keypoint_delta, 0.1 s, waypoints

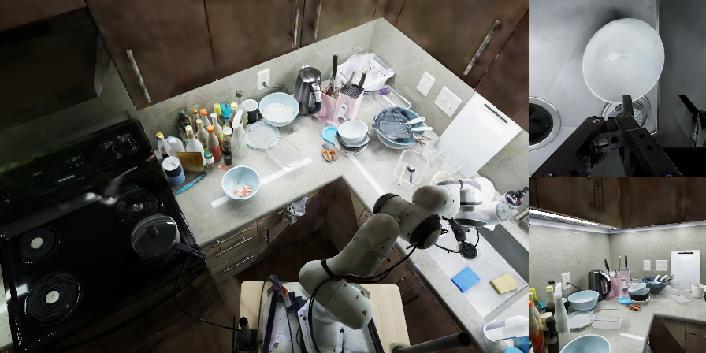R 846 1435 662, -7 94 34, -37 -34 86, 45. Camera 1456, 0 85 53, 100 0 0

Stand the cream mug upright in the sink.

R485454526511499477513515474
